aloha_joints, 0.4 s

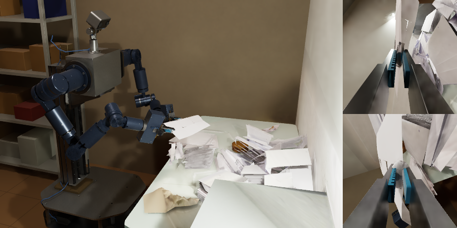R joints 119 -96 72 103 33 -68 -98, 581 -151 205, 60 72 -34, -40 -10 -91, 9. L joints -97 -83 151 -82 134 32 -53, 553 28 196, 74 -62 27, 20 -18 -96, 9. Torso joints 518. Base. Camera 1183 -1746 915, -33 88 -34, 94 35 0
[-1.688, -1.448, 2.644, -1.434, 2.332, 0.567, -0.918, 0.09, 2.080, -1.684, 1.249, 1.804, 0.573, -1.185, -1.703, 0.10, 0.518, 0.000, 0.000, 0.000]

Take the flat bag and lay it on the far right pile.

[-1.688, -1.448, 2.644, -1.434, 2.332, 0.566, -0.918, 0.45, 2.080, -1.684, 1.249, 1.804, 0.573, -1.185, -1.703, 0.00, 0.518, 0.000, 0.000, 0.000]
